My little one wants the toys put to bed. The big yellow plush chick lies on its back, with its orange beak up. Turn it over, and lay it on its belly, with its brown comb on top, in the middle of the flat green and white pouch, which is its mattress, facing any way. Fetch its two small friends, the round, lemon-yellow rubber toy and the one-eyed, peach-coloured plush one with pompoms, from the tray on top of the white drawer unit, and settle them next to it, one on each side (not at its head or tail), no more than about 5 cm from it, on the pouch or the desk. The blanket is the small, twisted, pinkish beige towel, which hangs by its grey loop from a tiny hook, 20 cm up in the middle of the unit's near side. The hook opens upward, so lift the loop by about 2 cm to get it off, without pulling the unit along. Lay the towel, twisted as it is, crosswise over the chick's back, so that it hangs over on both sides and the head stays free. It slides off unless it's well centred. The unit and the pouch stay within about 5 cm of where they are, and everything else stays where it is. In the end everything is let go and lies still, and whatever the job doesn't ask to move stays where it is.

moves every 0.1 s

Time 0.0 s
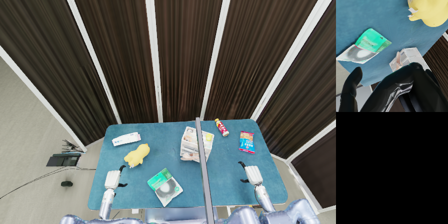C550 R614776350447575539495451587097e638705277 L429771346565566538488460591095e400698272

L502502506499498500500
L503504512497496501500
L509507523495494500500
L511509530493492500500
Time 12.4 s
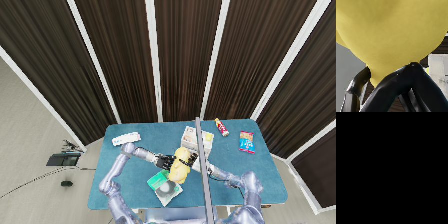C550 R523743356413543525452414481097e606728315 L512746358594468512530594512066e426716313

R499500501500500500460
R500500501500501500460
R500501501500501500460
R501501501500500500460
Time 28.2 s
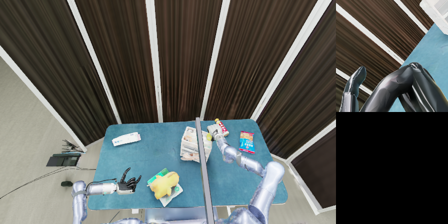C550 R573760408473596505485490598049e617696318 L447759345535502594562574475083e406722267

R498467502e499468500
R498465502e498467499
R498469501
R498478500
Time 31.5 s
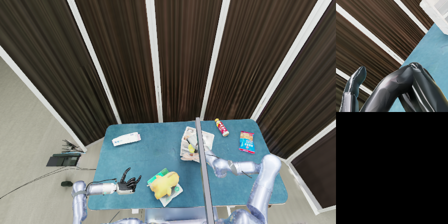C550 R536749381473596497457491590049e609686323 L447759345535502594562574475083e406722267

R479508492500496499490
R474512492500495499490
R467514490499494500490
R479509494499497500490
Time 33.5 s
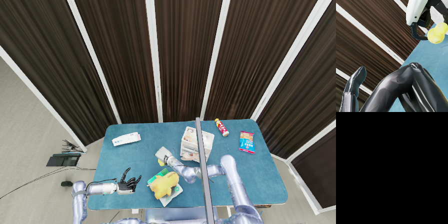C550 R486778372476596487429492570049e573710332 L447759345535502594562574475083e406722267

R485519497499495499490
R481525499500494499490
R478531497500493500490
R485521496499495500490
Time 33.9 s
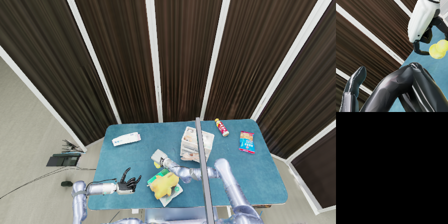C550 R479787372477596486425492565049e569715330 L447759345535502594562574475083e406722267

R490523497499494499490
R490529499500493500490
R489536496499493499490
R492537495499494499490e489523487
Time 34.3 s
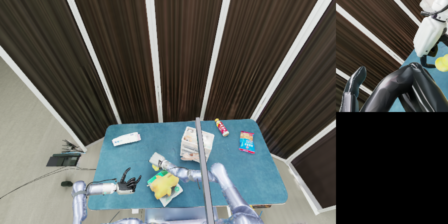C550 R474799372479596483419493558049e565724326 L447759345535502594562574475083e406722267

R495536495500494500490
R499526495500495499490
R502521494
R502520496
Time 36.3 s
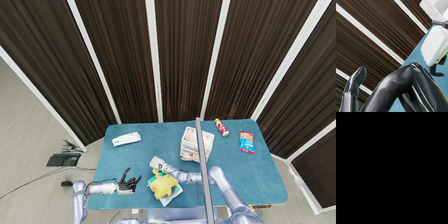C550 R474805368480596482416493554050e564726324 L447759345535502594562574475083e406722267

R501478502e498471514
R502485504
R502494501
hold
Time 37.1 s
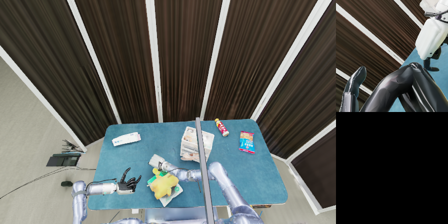C550 R474799369480596482416493554050e563718328 L447759345535502594562574475083e406722267

hold
R501493501501500499491
R503487501502499498491
R508473505504498497500
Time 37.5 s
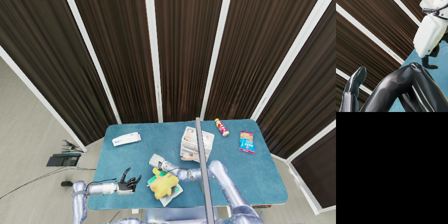C550 R475795369483597484415494552048e564714330 L447759345535502594562574475083e406722267

R514463508506498496500
R521455514507498496500
R526453516508498496500
R531454520508498496500
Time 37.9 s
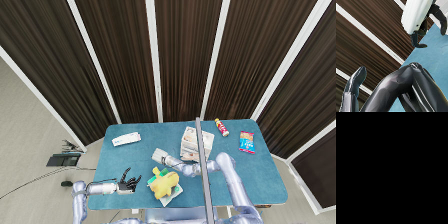C550 R484777374489599493413493548048e571697333 L447759345535502594562574475083e406722267

R534458521507497495500
R538462523507498495500
R540465523507498495500
R543469524507497495500
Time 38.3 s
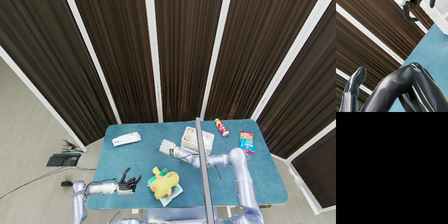C550 R499762383496600504410495543048e582683332 L447759345535502594562574475083e406722267

R544471526507497496500
R538478523507498496500
R532484519506498496500e522492491
R529487517504498497500
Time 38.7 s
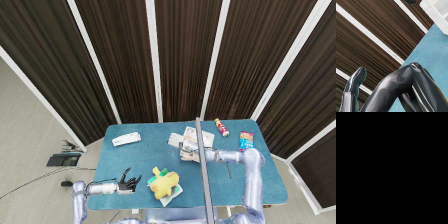C550 R513753392501599513408496539048e594678328 L447759345535502594562574475083e406722267

R520491513504499498500
R521495513504499498500
R525496515505497496500
R530496519505498496500
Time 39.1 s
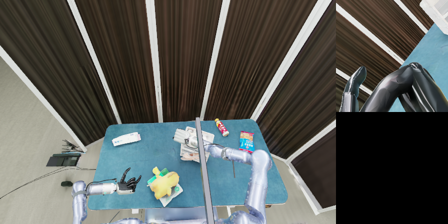C550 R522750398505598520407497536048e602681326 L447759345535502594562574475083e406722267

R520497512503499498500
R516502510503499498500
R514504510504498497500
R515505509503499498500
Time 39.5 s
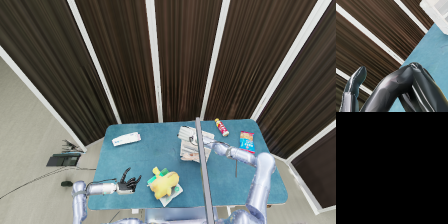C550 R529750403508596526406498534048e607686324 L447759345535502594562574475083e406722267

R511504507503499498500
R509504506
R507503505501500499500
R506503504502499499500
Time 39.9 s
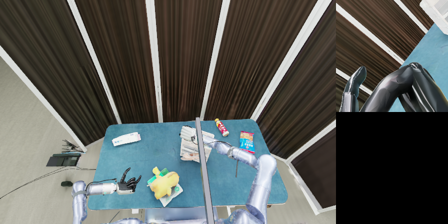C550 R532751406510595530405499532048e609690323 L447759345535502594562574475083e406722267

R505504503
R506506503501500499500
R506505504
R504503503501500500500
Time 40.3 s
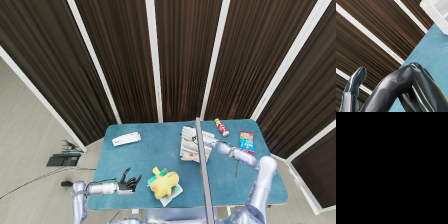C550 R534752407511594532405500532048e610694323 L447759345535502594562574475083e406722267

R502502501
hold
hold
hold
R501504501
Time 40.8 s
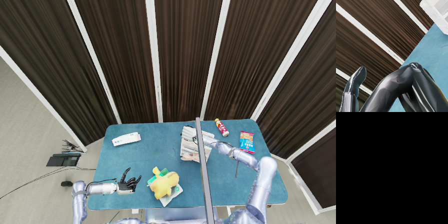C550 R534753407511594533405500532048e611695323 L447759345535502594562574475083e406722267

R501506501
R502511500
R502514501500501500500
R502515500
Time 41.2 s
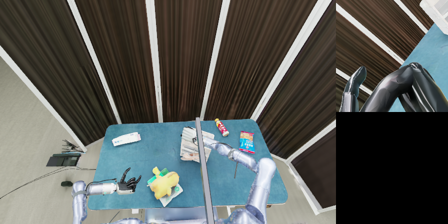C550 R535757407511594533405500532048e611699323 L447759345535502594562574475083e406722267

R501513500
R501510501
R501506501
R501503500500501500479
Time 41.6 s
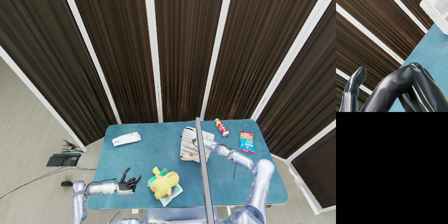C550 R535761408511594533405500532040e611702322 L447759345535502594562574475083e406722267

R501501500499501500479
R500500500500500500495
hold
hold
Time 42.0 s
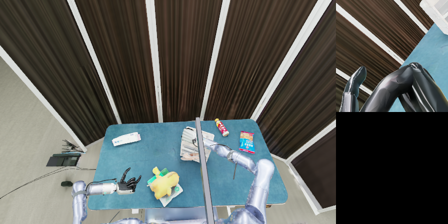C550 R535761408511594533406500533029e611702322 L447759345535502594562574475083e406722267

hold
R500498500
R500496500
R499491500
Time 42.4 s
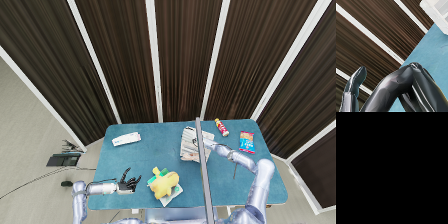C550 R535760408511594532406500533029e611701322 L447759345535502594562574475083e406722267

R499487500
R500478500
R500473500
R500472502
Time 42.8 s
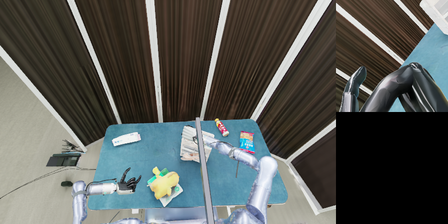C550 R535751408511594532406499533028e611693323 L447759345535502594562574475083e406722267

R500474501
R500481500
R500487500
R500495499
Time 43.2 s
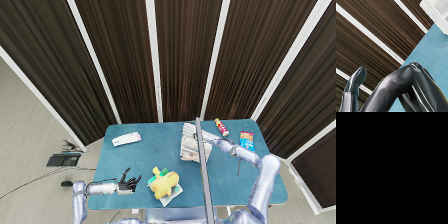C550 R535744408511594533406499533028e611687322 L447759345535502594562574475083e406722267

hold
hold
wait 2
R499499494500498500500
R498499487500497500500
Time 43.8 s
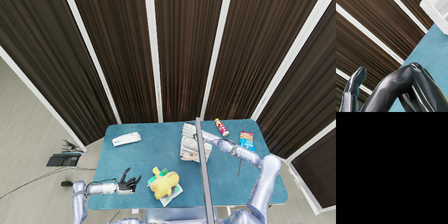C550 R534744406510594533405500531028e612686321 L447759345535502594562574475083e406722267

R496499476500495500500
R495498469500493500500
R497498476500494500500
R497500476500495500500
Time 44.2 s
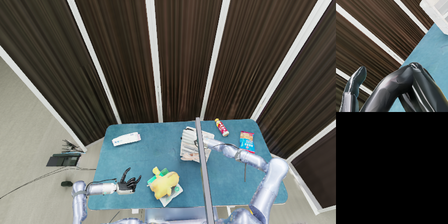C550 R532744394507594533403500522028e616686317 L447759345535502594562574475083e406722267

R494502470500494500500
R493502466500493500500
R498500481501496500500
R497502481501496500500
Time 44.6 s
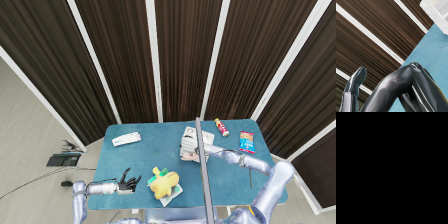C550 R530745383505594534401500514028e620686314 L447759345535502594562574475083e406722267

R494505473501494500500
R492507467500493500500
R496504481500496500500
R495505481500496500500
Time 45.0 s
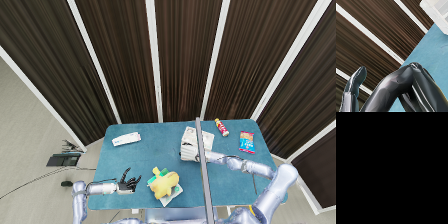C550 R528747372502594534400500506028e623688311 L447759345535502594562574475083e406722267

R493508473500494500500
R491512467500493500500
R496508481500496500500
R495508481500496501500
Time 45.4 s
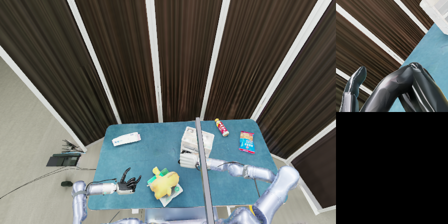C550 R525750362500594534400501498028e625690309 L447759345535502594562574475083e406722267

R492511475500494501500
R490515468499493500500
R495510481500496500500
R494511482500496500500
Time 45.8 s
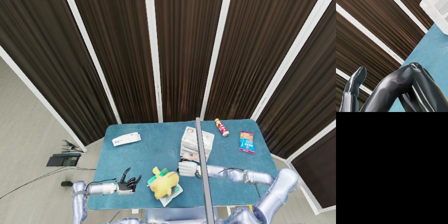C550 R522755351497594534401500489028e626695308 L447759345535502594562574475083e406722267

R492515476500494500500
R490518469500493500500
R494512482500496501500
R493513483499496501500
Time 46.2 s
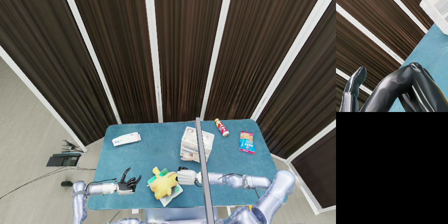C550 R519761342494594534402500481028e627700307 L447759345535502594562574475083e406722267

R492518479500494500500
R490522473500493500500
R493514483499496500500
R493515484499495500500
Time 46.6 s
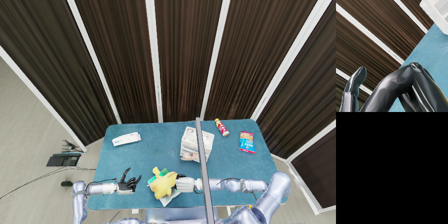C550 R517768334492594533403500474028e626707307 L447759345535502594562574475083e406722267

R491521482501493501500e499536486
R490527476499492501500e497542481
R494516487500496500500
R494518490499496500500
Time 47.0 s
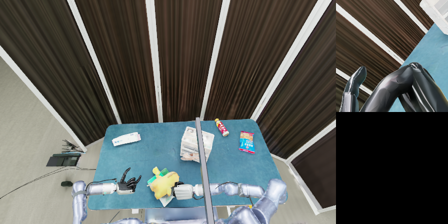C550 R514776326488594532406500465028e625718302 L447759345535502594562574475083e406722267

R492526488500493500500e491537481
R490531483499492501500
R493517491500496501500
R494519494498497501500
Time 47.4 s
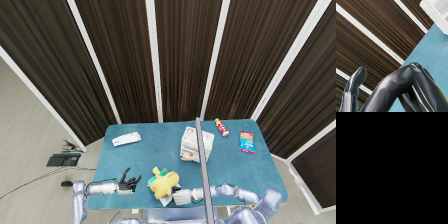C550 R511787322485594532410501456028e621732295 L447759345535502594562574475083e406722267

R493529496500494500500
R492532493498493500500
R492531496498494501500
R493533499498496501500
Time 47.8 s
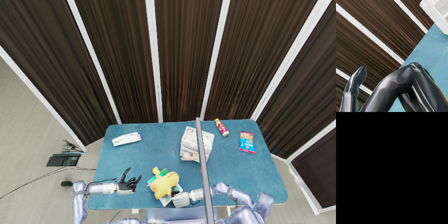C550 R508799320483594531415501448028e615740293 L447759345535502594562574475083e406722267

R495521500
R496514500
R497516503
R498514503
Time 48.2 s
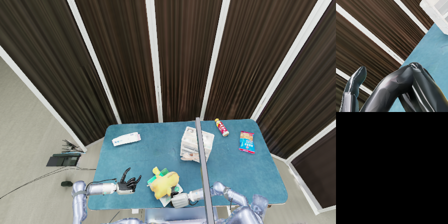C550 R507809321482594529415500447028e609745292 L447759345535502594562574475083e406722267

R498509501e496501504
R499505501e499498505
R500504500
R500502501501500500524
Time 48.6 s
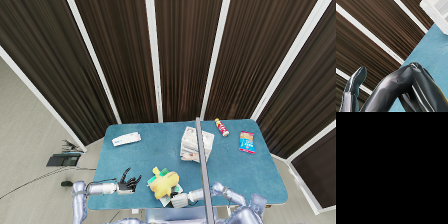C550 R507810321482594529415500447031e608745293 L447759345535502594562574475083e406722267

R500501501501500500524
R500501500500500500511
hold
hold
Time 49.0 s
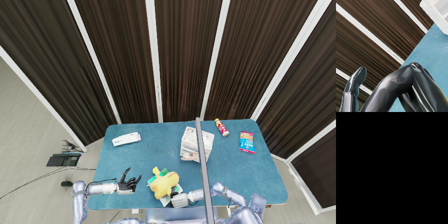C550 R507811321482594529415500447041e608745293 L447759345535502594562574475083e406722267

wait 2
R500497500
R500495500
R501487500
R502480500
